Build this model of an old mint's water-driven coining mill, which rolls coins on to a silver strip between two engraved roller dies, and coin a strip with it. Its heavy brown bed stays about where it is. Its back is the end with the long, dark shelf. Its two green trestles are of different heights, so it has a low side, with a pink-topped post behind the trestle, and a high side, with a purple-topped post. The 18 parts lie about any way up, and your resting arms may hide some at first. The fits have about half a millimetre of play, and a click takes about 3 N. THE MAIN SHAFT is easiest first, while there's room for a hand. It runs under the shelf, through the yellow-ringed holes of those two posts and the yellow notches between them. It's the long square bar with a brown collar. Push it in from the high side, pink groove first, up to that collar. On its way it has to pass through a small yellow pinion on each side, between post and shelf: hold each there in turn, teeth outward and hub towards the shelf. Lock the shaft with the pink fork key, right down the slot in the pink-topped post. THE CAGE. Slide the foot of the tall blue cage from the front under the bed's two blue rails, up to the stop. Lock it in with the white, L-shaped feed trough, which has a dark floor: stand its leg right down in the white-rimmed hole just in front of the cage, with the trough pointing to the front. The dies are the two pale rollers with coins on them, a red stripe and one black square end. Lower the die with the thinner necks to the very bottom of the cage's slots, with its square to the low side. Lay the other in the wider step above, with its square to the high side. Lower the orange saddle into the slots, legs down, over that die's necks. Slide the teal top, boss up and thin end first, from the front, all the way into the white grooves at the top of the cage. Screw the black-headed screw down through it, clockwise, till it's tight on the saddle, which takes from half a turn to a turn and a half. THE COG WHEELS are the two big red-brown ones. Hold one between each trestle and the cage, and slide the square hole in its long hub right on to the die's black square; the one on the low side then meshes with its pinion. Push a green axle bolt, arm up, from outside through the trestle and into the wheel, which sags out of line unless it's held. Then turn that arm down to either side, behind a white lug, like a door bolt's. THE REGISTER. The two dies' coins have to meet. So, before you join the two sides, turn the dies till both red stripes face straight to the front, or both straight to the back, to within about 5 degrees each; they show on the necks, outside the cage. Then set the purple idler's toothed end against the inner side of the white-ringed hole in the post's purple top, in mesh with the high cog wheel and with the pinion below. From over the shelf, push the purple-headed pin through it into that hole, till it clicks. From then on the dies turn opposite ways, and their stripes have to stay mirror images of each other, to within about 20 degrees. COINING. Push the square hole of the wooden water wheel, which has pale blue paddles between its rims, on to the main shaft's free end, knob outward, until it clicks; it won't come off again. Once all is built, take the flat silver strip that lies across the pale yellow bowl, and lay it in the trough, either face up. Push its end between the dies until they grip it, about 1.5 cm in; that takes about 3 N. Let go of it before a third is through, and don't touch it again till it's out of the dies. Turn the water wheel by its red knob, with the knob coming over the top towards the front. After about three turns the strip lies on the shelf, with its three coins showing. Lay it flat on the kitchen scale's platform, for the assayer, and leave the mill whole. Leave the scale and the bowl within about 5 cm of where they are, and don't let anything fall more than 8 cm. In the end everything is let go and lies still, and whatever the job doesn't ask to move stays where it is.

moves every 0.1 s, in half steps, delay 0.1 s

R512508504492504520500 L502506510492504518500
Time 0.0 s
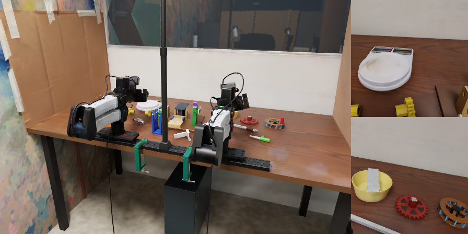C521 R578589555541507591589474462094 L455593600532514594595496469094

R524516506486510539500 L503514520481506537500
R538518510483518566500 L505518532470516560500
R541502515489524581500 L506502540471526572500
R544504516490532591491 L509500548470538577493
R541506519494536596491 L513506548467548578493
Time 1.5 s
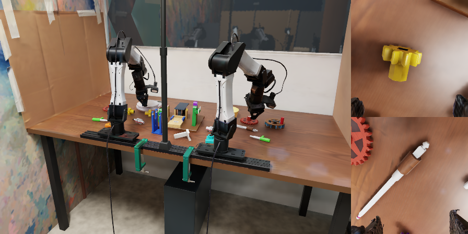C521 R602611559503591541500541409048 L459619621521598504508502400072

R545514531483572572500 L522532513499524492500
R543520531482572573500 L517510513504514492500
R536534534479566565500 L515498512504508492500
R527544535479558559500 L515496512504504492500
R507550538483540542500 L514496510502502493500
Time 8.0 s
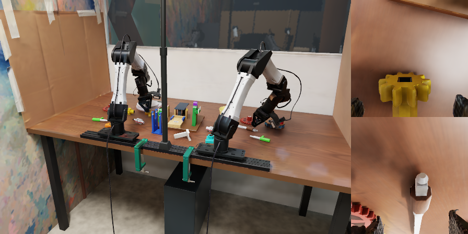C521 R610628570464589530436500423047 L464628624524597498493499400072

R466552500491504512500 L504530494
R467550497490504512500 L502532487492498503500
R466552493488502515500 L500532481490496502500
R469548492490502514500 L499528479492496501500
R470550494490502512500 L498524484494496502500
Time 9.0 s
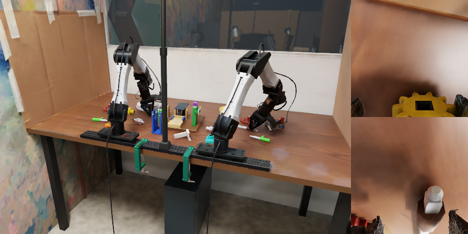C521 R608633573466589531436503423047 L467633627525597501491503400072

R473538489490502514500 L494516479492496501500
R473536491490502514500 L494516479492496501500
R473536491490502514500 L494516479492496501500
R476530492491502512500 L494512483494496500500
R483516495496502508500 L497508491
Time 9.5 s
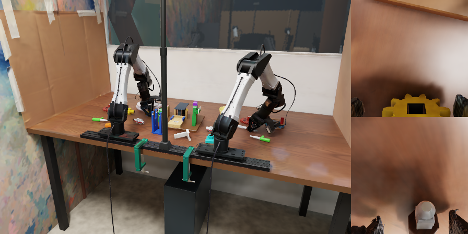C521 R606636572463589528436498423047 L466635625524597499492501400072

R494504500 L499504496
R496504499
R497504499
R497504499
R499504498
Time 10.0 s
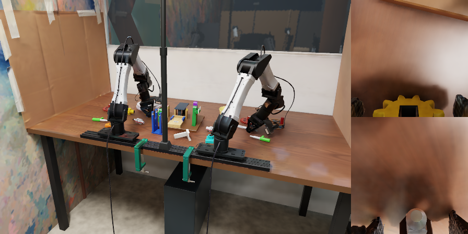C521 R604637572461588528435496424047 L466636624524597498493499400072

R499504496
R499504498
R499504498
R499504498
R499504498
R499504498
R499504498497500499470 L500500500500500500471
R499504498497500499470 L500498500500500500471
R504504499499500498485 L500498500500500500487
R506504500
R506504500
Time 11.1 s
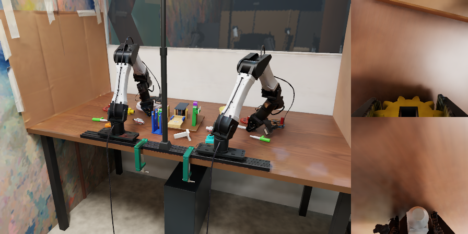C521 R603637572459587529435495424021 L466636624524597498493499400046

R506504500
R506504500499498496479 L500498500500500500460
R506504500 L500500500500500500460
R508504499 L500500500500500500460
R506504500 L500500500500500500460
R508504499 L500500500500500500460
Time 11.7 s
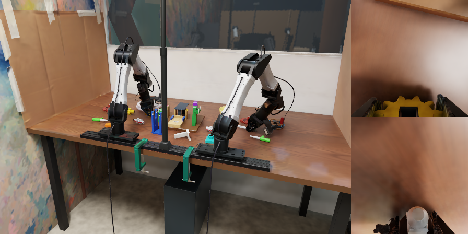C521 R603637572459587529435495424021 L466636624524597498493499400045

R508504499
R506504500
R509504501
R508504499
R508504499
R506504500
R508504499
R508504499
R508504499
R508504499
R508504499
R508504499
R506504500
R508476504500498494490 L500470500
R508448505502498493490 L502440499
R510434509502494493490 L516414503503502501490
R514422516505492492490 L533390520514504497490
R527414528512490487490 L542384527520504497490
R525422534516484486490 L557398516518506496490
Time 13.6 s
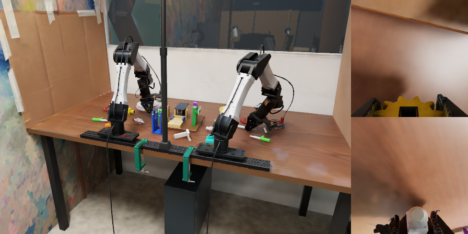C521 R601634570455587522437487424021 L467628620523597491492493401045

R522430537516480486490 L568416505514508497490
R520438537517478488490 L575424496512508498490
R518450532515482488490 L555436504512504498490
R516460532516480490490 L555438506514504497490
R510464533513476495490 L564436500512504498490
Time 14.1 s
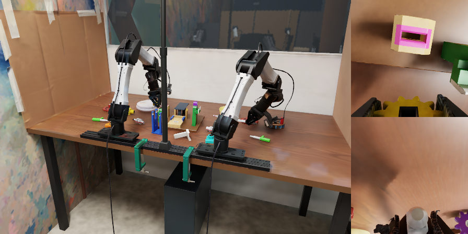C521 R602628574455587521444492417021 L480618617522597491485494401045

R510462539515470495490 L577434496512506498490
R513464536515476495490 L559444500512504498490
R507462536517476494490 L557450499510504498490
R498462535515476495490 L560450495508504499490
R491462539515472495490 L575446494510506498490
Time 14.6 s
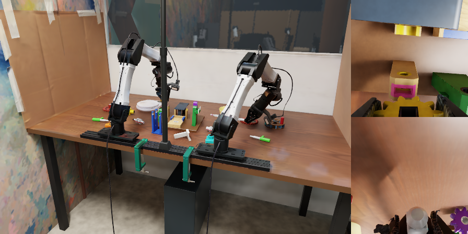C521 R601627577451586516457492410021 L492611614522597491479496402045

R495464534515478495490 L558462496508504499490
R487466530515484495490 L556468495505502502490
R478466527513488495490 L561466493
R464466530511488496490 L574458492507502502490
R471466525511490496490 L557466494508502499490
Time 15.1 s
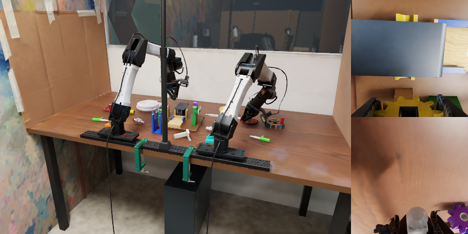C521 R596626581449585511468494405021 L505604610522597490474496403045

R475464520511496496490 L557468494508500499490
R483462517511500496490 L563468492506500500490
R482458519511504496490 L572464493506500500490
R487452522513504495490 L557470492
R494448519513504495490 L545488496506498500490
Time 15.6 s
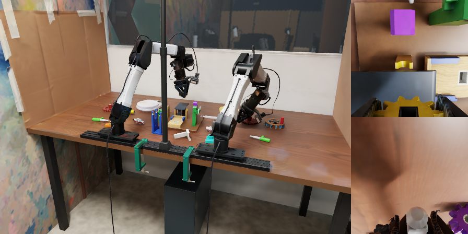C521 R589629583449585508473492404021 L519600606522597490470497405045

R502444516515504495490 L539500496505498502490
R504444518515504495490 L535506498
R504444518516504496490 L533506497
R504444518516504496490 L525498499506500500490
R505450515513502495490 L517498507506498500490
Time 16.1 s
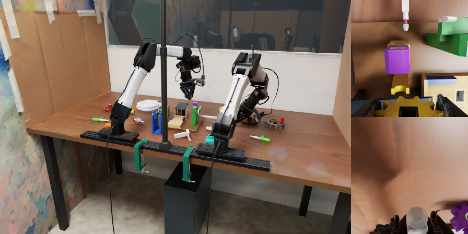C521 R589627584449586509472494404021 L526602602520597489470495405045

R504464511509502497490 L513500512508498497490
R504482505 L514504514508498497490
R503494503 L510508511508498499490
R503496501 L505514507
R505496502 L501518504
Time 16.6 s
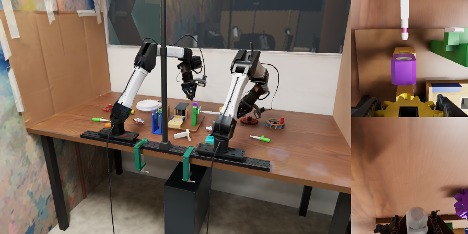C521 R589622585450586514471499404021 L528603603523597491471498404045

R505496502 L501514504
R505498502 L499508504
R505498502 L499506504
L499506504
L499506504
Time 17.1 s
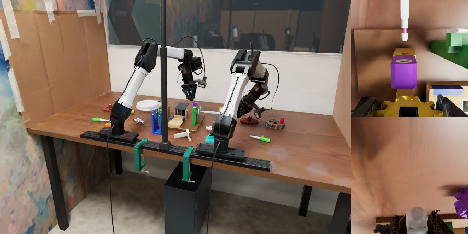C521 R589622585450586514471499404021 L528604603522597491471498404045

L499506504
L499504503
hold
hold
hold
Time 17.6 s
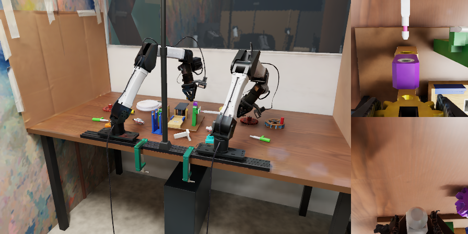C521 R589622586451586514471499404021 L528605604521597492471499404045

hold
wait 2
R498502501496500501490 L499492503499500496490
R499504503492498503490 L498484505498498494490
R501506502492498503490 L498484505
R502516499492500503490 L501484502
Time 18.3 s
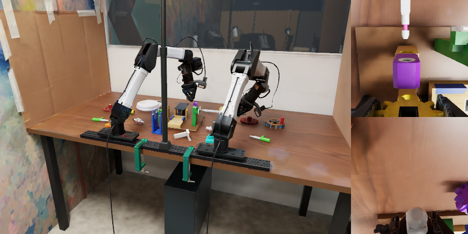C521 R589619586451586514471499404021 L528605604521598493471499404045

R496526495489498506490 L501486502
R493528492489498506490 L501486502
R492526495491498505490 L499496504498498494490
R487518494492498503490 L498508505499498492490
R486514497 L497524503497498492490
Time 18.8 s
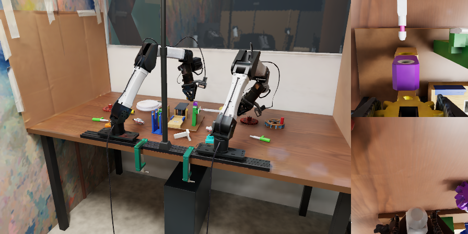C521 R589620586449585513471497404021 L529605604522597492471499404045

R482514498 L495528498
R482514496494498502490 L499522498498500494490
R482516496494500502490 L499520498500502494490
R484516497 L497518499
R485516495495502504490 L497516499
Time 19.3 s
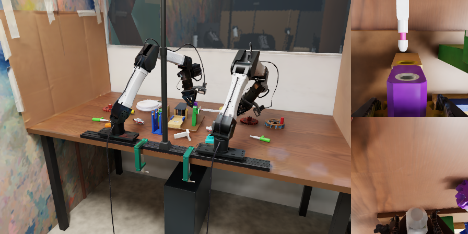C521 R588620587449585512472497404021 L529614604524597491471498404045

R485516495495500504490 L501508502
R487516492495500504490 L501506504502500495490
R487516492495500504490
R487516492495500504490 L498496501
R487516492495500504490 L506496498
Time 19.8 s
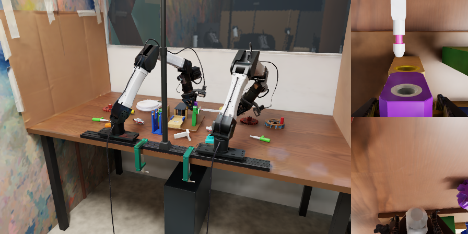C521 R588620587449585512471496404021 L529618604525596491471498404045

R487512494 L511500494501502497490
R490508497 L512502493
R495506498 L511504496
R497504499 L509502497
L509502497
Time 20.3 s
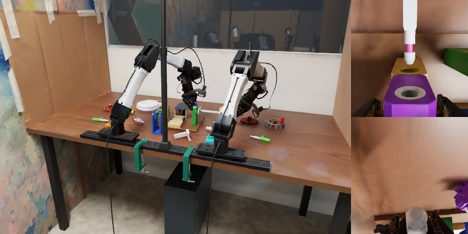C521 R587621586448585510471494404020 L529618604526596492472499404045

L509502497
L509500497
L507512495
L504518494498500501490
L502520493
L502524495
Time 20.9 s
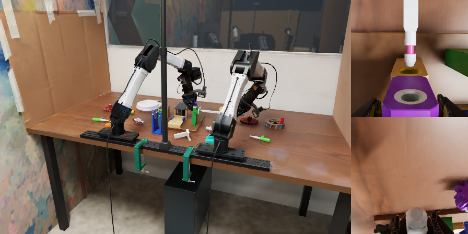C521 R586621586448585511471494404020 L529619604525596492472499404045

L502528493
L503526490
L507522489497502499490
L501516491499502503490
L497514492500502506490
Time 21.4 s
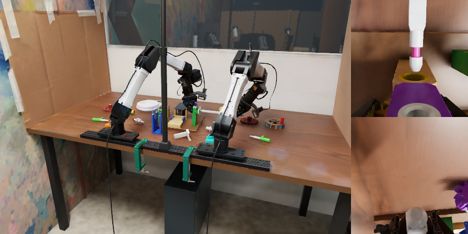C521 R586622586448585510471494404020 L530622605525597493472500404045

L497510492
L498508494
L498504494
L498502494
L498502494
L498502494
L499502496
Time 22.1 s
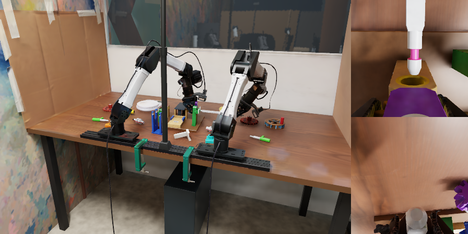C521 R586622586448585510471494404020 L529623604524597493472500404045

L499502496
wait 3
R500500500499500498490
R501502502498500494490
hold
hold
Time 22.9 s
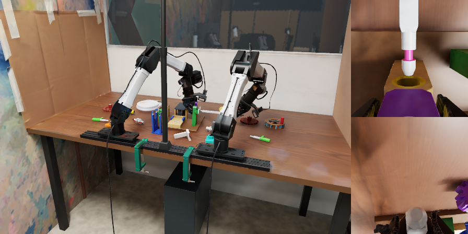C521 R586622587448585511471494404020 L529624604523597493471499404045

R503500497
R505500496
R505498496
R504498499
hold
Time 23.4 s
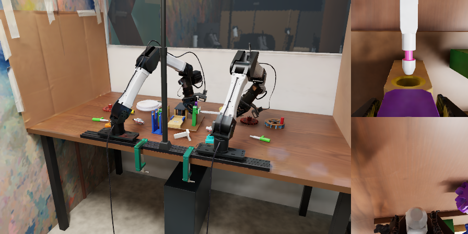C521 R586622586449586510471494404020 L529624604523597493471499404045

R500496500
R500496500
R501496502
R501494502
R501494502
R501496502
R501494502503500501490
R501494502501500504490
R501494504
R502494506
R501494504
R502494506
R502496506
R504498505
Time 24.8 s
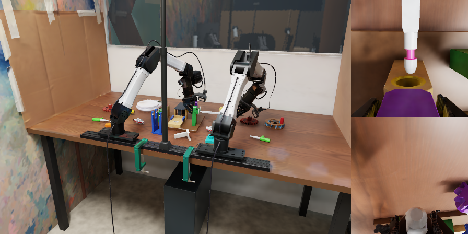C521 R586622586449586509471493405020 L529624604523597493471499404045

hold
hold
R499504498
R499506498
R499506498
